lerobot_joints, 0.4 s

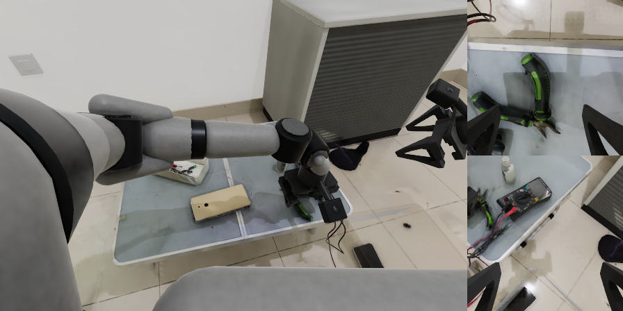R joints -45 103 -55 -117 51 0 -37, 450 -323 196, 48 51 -71, 81 -58 13, 89. L joints -55 15 -78 -100 -36 6 -80, 390 -107 47, 1 1 -100, -29 96 0, 75. Torso joints 80. Base. Camera 63 60 543, 69 1 -72, 1 -100 0
{"right_j1.pos": -44.8, "right_j2.pos": 103.2, "right_j3.pos": -55.5, "right_j4.pos": -117.4, "right_j5.pos": 50.5, "right_j6.pos": 0.3, "right_j7.pos": -36.9, "right_grip.pos": 99, "left_j1.pos": -55.4, "left_j2.pos": 14.6, "left_j3.pos": -78.4, "left_j4.pos": -100.0, "left_j5.pos": -35.8, "left_j6.pos": 5.7, "left_j7.pos": -79.9, "left_grip.pos": 83, "t1.pos": 80.0, "forward.pos": 0.0, "left.pos": 0.0, "turn_left.pos": 0.0}

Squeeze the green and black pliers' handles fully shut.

{"right_j1.pos": -44.8, "right_j2.pos": 103.2, "right_j3.pos": -55.5, "right_j4.pos": -117.4, "right_j5.pos": 50.5, "right_j6.pos": 0.3, "right_j7.pos": -36.9, "right_grip.pos": 100, "left_j1.pos": -58.5, "left_j2.pos": 10.1, "left_j3.pos": -83.3, "left_j4.pos": -102.3, "left_j5.pos": -35.8, "left_j6.pos": 32.8, "left_j7.pos": -82.1, "left_grip.pos": 100, "t1.pos": 80.0, "forward.pos": 0.0, "left.pos": 0.0, "turn_left.pos": 0.0}
